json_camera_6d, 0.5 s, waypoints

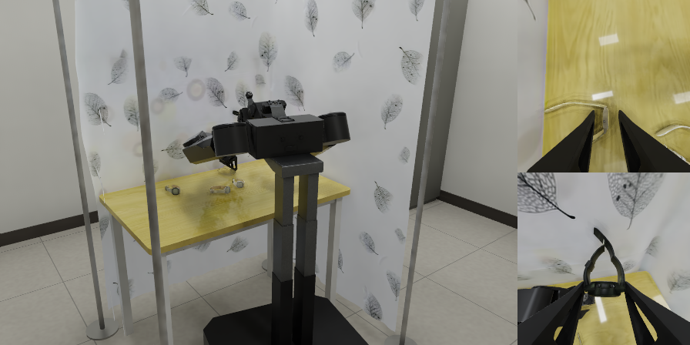R -61 -262 2223, -39 18 90, 90 -15 42, 57. L -127 -26 2281, 43 71 56, 55 29 -78, 35. Base. Camera 794, 0 -94 -34
{"right": {"position": [-0.061, -0.262, 2.223], "rotation": [-0.206, -0.973, 0.101, 0.897, -0.147, 0.418], "gripper": 0.057}, "left": {"position": [-0.127, -0.026, 2.281], "rotation": [0.717, -0.646, 0.262, 0.549, 0.291, -0.783], "gripper": 0.035}, "base": [0.000, 0.000, 0.000]}

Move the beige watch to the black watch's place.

{"right": {"position": [-0.061, -0.261, 2.223], "rotation": [-0.208, -0.973, 0.102, 0.896, -0.148, 0.418], "gripper": 0.037}, "left": {"position": [-0.121, -0.052, 2.264], "rotation": [0.723, -0.629, 0.285, 0.547, 0.269, -0.793], "gripper": 0.036}, "base": [0.000, 0.000, 0.000]}
